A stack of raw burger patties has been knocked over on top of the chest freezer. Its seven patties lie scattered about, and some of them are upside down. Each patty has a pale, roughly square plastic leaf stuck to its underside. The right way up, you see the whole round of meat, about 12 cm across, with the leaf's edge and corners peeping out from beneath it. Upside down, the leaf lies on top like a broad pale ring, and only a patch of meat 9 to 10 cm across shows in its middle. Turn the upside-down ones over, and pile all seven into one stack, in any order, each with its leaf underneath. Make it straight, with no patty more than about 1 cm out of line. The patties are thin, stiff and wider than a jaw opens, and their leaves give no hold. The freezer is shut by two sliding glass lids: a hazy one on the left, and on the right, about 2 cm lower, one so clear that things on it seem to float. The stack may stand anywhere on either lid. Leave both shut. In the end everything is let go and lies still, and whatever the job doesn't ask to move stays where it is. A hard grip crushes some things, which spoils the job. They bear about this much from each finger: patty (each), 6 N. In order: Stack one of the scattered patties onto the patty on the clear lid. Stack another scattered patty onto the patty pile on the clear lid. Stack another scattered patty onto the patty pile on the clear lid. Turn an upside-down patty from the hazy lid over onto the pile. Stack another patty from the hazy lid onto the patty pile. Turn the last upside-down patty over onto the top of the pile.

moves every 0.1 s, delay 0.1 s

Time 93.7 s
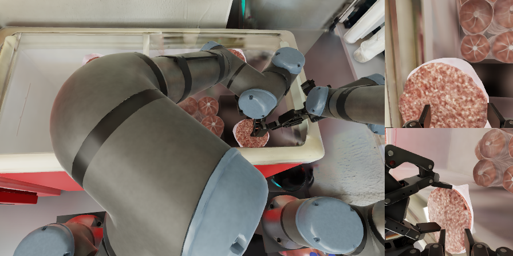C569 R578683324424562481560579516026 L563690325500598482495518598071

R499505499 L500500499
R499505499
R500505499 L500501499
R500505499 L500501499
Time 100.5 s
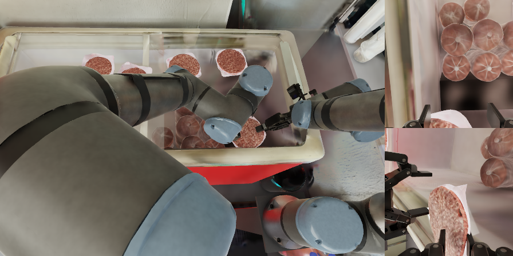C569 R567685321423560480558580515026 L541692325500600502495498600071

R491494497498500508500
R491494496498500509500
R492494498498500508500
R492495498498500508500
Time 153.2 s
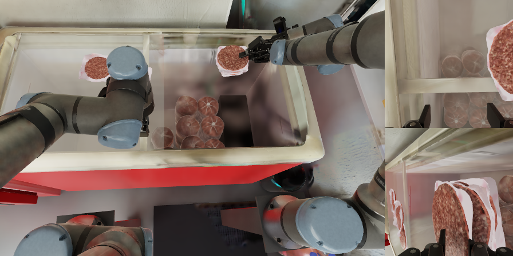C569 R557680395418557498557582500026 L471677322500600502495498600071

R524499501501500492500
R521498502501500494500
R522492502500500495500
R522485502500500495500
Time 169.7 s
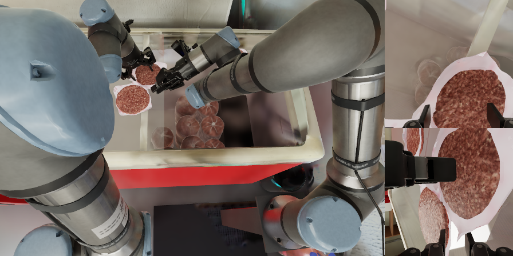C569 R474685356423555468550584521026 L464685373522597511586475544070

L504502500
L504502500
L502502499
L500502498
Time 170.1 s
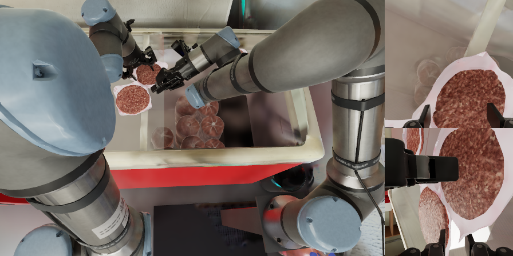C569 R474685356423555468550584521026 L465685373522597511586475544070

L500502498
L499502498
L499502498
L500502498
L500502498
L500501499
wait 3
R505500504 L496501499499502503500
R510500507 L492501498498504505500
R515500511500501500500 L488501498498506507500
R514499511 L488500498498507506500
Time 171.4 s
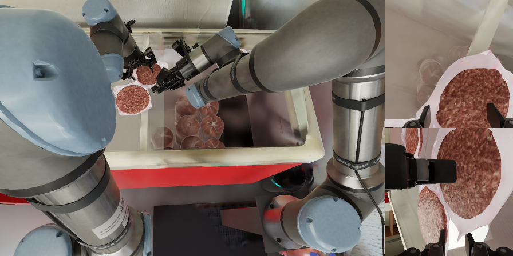C569 R476685357423555468551584521026 L464685372520598509588478543070

R515499513 L487500498497507507500
R516499513 L486500498497508507500
R518499514 L485500497497508508500
R516499513 L486500498497507507500
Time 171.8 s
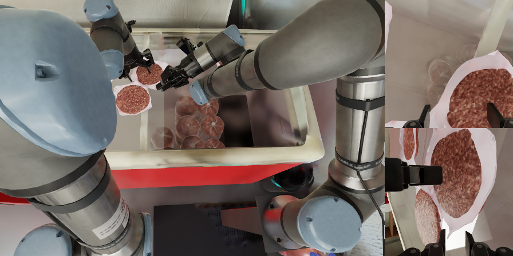C569 R479685360423555468551584521026 L460686372514599506591485538070

R513499515500501501500 L486500497497505507500
R510499518 L486500496497503507500
R508499521 L485500496497502507500
R508500523500502500500 L484500495498501507500
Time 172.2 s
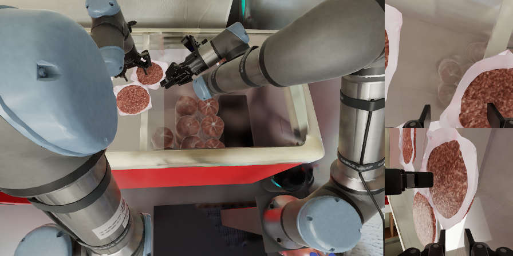C569 R482685364422554469550584520026 L457686371508600503594491534070

R507501524 L484500495498500507500
R507501524 L484499495498500507500
R506501521 L486499495498500506500
R503501521 L486499496498500505500
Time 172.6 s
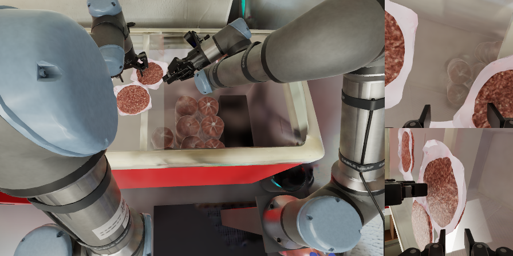C569 R484685369422555470551584520026 L453686369503600500594498534070

R499500521 L487499496499500504500
R496500522500501500500 L486498497
R493500523 L486498497
R492501524500502500500 L485499496
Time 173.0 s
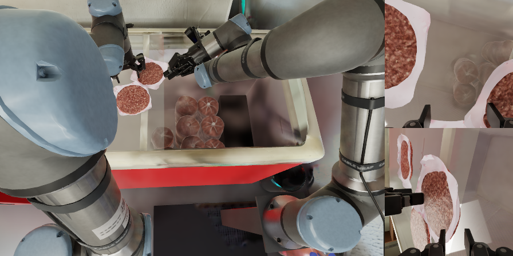C569 R484685374422555470551584520026 L450686368499600499594501534070

R493501520 L488499497
R489501514 L489502497
R485500509 L491504498
R487500505 L493504498
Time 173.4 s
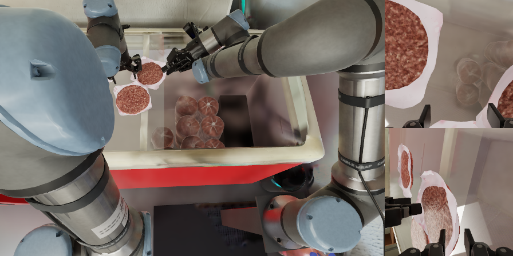C569 R482685379421555471551584519026 L447687367499600499594501534071

R485495501499500503500 L495504498
R486491499498500506500 L496503498
R486488497497500508500 L496503498
R487486497497500509500 L497503498
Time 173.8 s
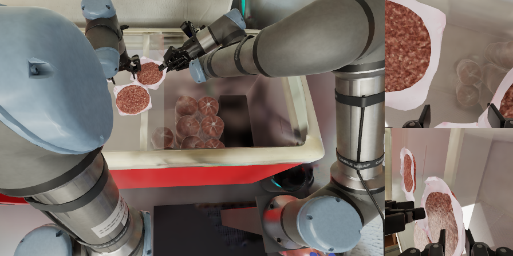C569 R479684379420552471549585518026 L446687367499600500594501534071

R488486496497500509500 L497502498
R489487496497500509500
R491490497497500507500
R492491497498500506500
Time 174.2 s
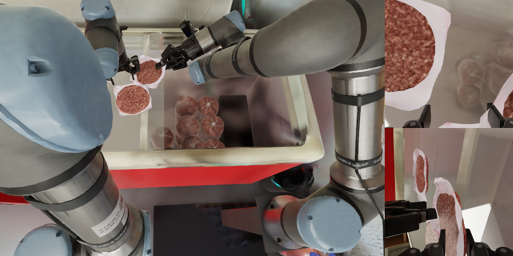C569 R476681378416545470543589516026 L446687367499600500594501534070

R492492497498500505500
R492492497498500504500
R492493497498500504500
R492494497498500504500
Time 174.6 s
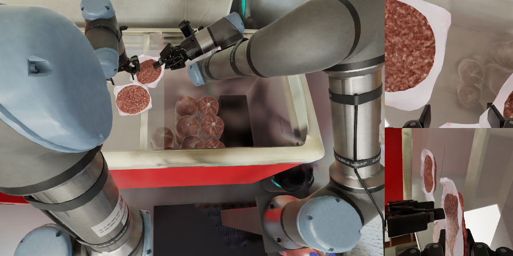C569 R474679377414542469539591514026 L446687367499600500594501534070

R492494498499500504500
R494495498499500503500
R494497498
R494499498
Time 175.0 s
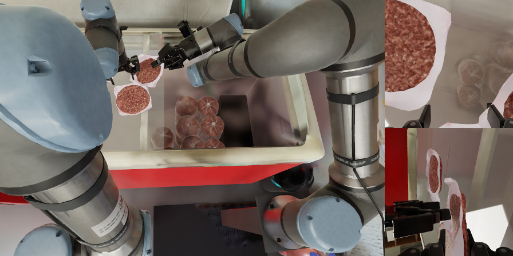C569 R473678377413539469537592513026 L446687367499600500594501534070

R494500498
R494500498
R495500498
R495501498
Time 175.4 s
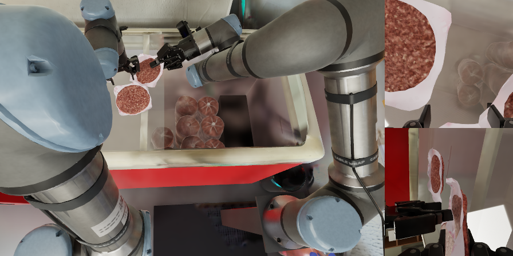C569 R471677376413538469536592513026 L446688367499600500594501534070

R495501499
R495501499
R495501499
R496501499
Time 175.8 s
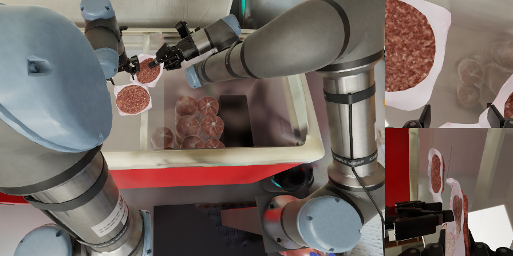C569 R470678376413538469536592513026 L446688367499600500594501534070

R496501499
R496501499
R495501499501500499500
R495501498
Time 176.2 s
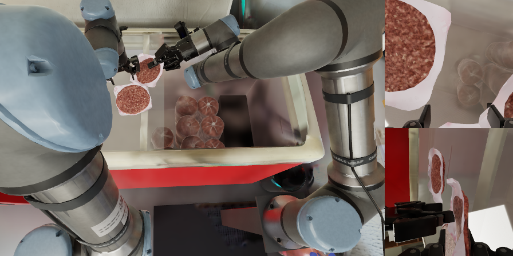C569 R470678376413538469536592513026 L446688367499600500594501534070

R496501499
R497500499
R498499499
hold
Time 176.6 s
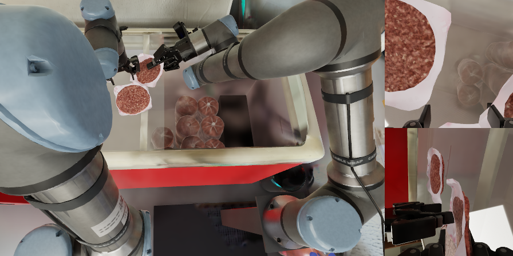C569 R469678376413539469537592513026 L446688367499600500594501534070

hold
hold
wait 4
R500501500500500500486
R500501500500500500486
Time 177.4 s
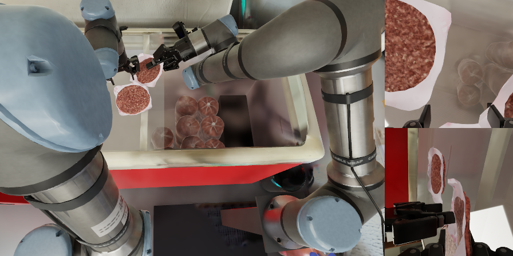C569 R469678375413539469537592513026 L446688367499600500594501534070

R500501500500500500486
R500501500
R500501500
hold
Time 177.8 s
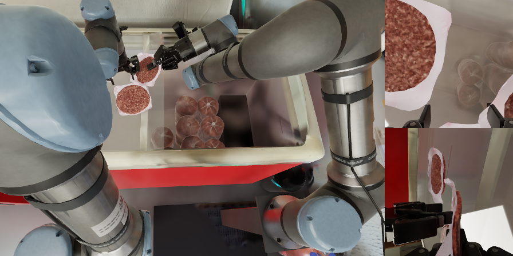C569 R469678375413539469537592514012 L446688367499600500594501534070

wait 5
R501494501499500501500 L495495498
R501489501499500502500 L489489496
R504477502498500505500 L481478493500500501474
R508466504497500508500 L475467491500500501474
R511456505496500511500 L471459489500500501474
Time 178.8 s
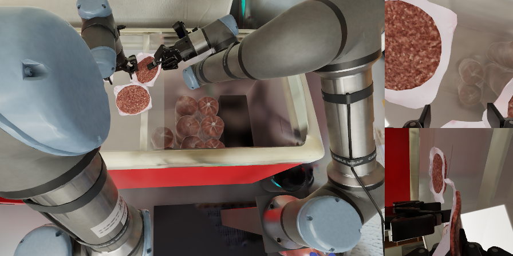C569 R469675375413537468535593512012 L443684366499600500594501534070

R513451506496500513500 L468454488
R510460505497500510500 L475463490500500500488
R508472503498500507500 L482473494
R505483502499500504500 L490484496
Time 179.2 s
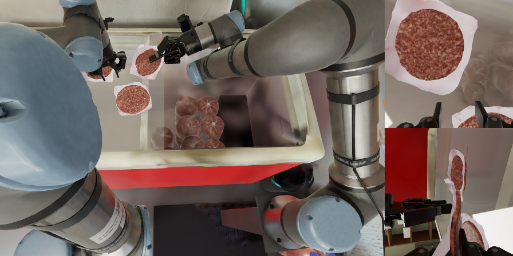C569 R471666376410528467526596509012 L436675363498600499594502534044

R503490501 L495491498
R501494501 L498495499
R501495501 L499497500
R501496501 L499498500
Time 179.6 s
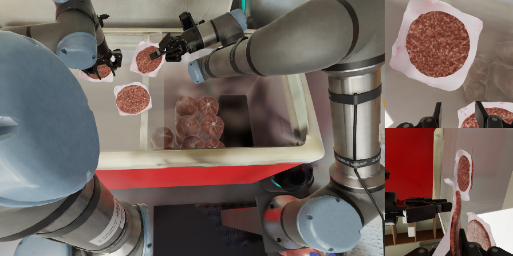C569 R472664377409526467525597509012 L435673363499600499594502534045

R500498501
hold
hold
hold
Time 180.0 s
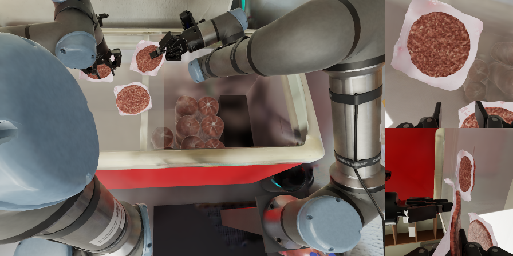C569 R472663377409526467524597509012 L435673363499600499594501534045

hold
R506502501
R522503504501502499500
R546506506501504497500
R575509506502507496500
R602512502502509495500
R624515492502510494500
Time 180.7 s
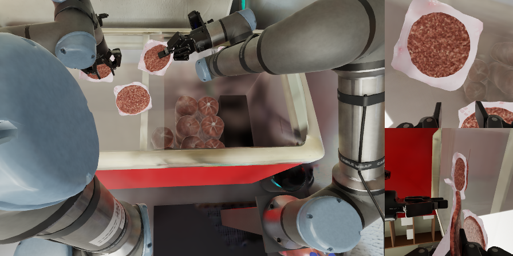C569 R484664379409528471527596509012 L435673363499600500594501534045

R601513490501508496500
R609514477501508496500
R612514464500508496500
R619515449500509497500
